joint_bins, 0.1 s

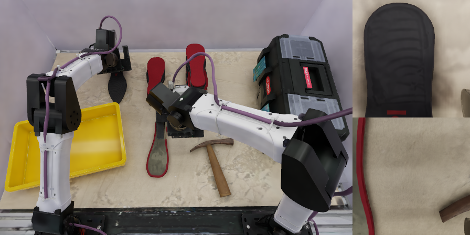R joints 50 109 84 -49 18 45, 274 -22 87, 38 -1 -93, 4 -100 2, 90. L joints -8 143 118 -21 -13 -12, 621 254 31, 69 12 -72, 17 -98 0, 89. Camera 0 -7 694, 49 -1 -87, -1 -100 0

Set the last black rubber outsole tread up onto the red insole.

126 120 119 131 128 124 255 128 128 128 128 128 128 254
